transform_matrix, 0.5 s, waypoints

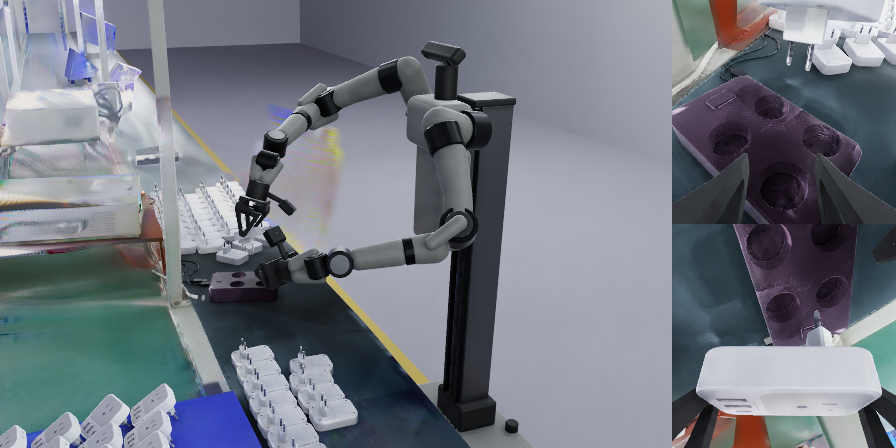R 531 -41 156, 33 12 -93, 43 86 27, 82. L 514 65 84, 34 -89 -32, -92 -38 8, 42. Camera 921 1695 819, -32 -88 -34, -94 35 0
right matrix: -0.838 0.431 0.333 0.531 0.492 0.862 0.123 -0.041 -0.234 0.267 -0.935 0.156; gripper: 0.082
left matrix: 0.190 -0.921 0.341 0.514 -0.265 -0.382 -0.885 0.065 0.945 0.077 -0.317 0.084; gripper: 0.042

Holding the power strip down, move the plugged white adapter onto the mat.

right matrix: -0.799 0.564 0.207 0.495 0.562 0.580 0.590 -0.060 0.213 0.588 -0.780 0.194; gripper: 0.041
left matrix: 0.347 -0.789 0.507 0.443 0.298 -0.420 -0.857 0.016 0.889 0.449 0.089 0.152; gripper: 0.084
